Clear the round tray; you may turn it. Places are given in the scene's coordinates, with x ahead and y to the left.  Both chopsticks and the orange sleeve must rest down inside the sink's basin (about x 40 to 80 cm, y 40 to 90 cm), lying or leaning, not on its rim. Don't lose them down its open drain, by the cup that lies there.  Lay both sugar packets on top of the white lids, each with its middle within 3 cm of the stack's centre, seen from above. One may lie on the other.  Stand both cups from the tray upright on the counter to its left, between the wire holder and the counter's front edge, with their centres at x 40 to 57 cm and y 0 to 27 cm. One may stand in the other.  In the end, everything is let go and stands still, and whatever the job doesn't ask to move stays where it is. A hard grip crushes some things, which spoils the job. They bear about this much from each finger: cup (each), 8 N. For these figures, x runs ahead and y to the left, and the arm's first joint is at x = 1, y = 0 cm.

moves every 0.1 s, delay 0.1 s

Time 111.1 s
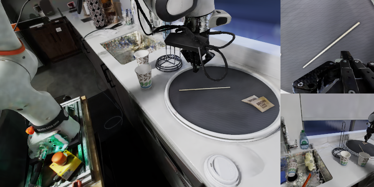C542 R545591370509600503433503574000e433477347

R529508470498491498500
R531512471498492498500
R533516472497491497500
R536519470497491497500
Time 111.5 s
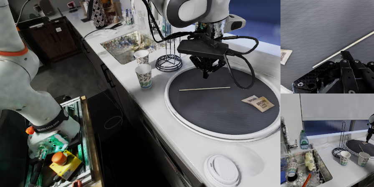C542 R553594362509600502424506565000e439481346

R539525470498494497500
R541529470499497497500
R541530473500499497500
R533522480500500497500
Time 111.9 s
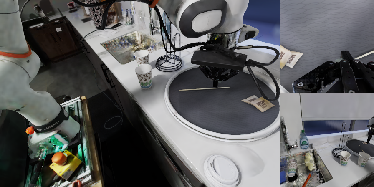C542 R561601354509600501420507559000e446487344

R530520485500501497500
R527517490501502497500
R525516491501502497500
R520511492501502497500
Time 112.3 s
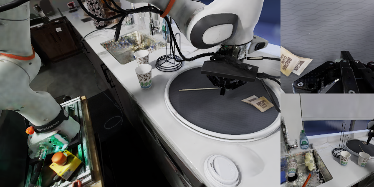C542 R567608350509600500419507559000e452493343

R518510492501502497500
R517508492501501497500
R516507493501501496500
R515507493501502497500
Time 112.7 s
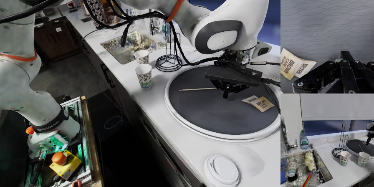C542 R570611349509600500419507559000e455497343

R513505494501502497500
R513505494501502497500
R513505494501502497500
R514506493501502497500
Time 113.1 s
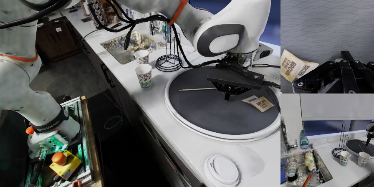C542 R571613348509600500419507559000e457499343

R513504493501502497500
R511502494501501497500
R510500495501501497500
R509499496501501497500
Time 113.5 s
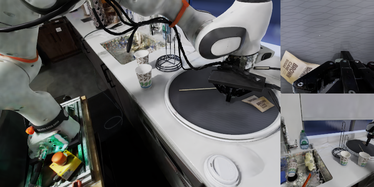C542 R572615348509600500419507559000e458500343

R508499496502502497500
R508499496502502497500
R507500496501502497500
R504500498
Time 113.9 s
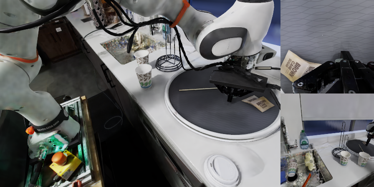C542 R574615347511599500420509559000e458501342

R502500501
R500500502
R500500502
hold
